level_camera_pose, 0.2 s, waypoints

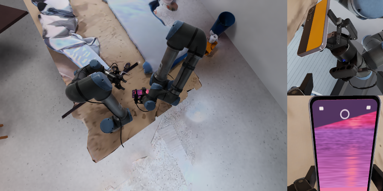R -10 1087 183, -19 88 44, 3 -44 90, 79. L -156 998 233, 84 -6 -53, 27 -81 52, 88. Camera 1163, 0 99 15, 100 0 0
R498772296481588544503456590079 L461749308584494447527419552088

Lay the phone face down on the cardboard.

R494767297470577557507443582038 L461750308584493447527419552088
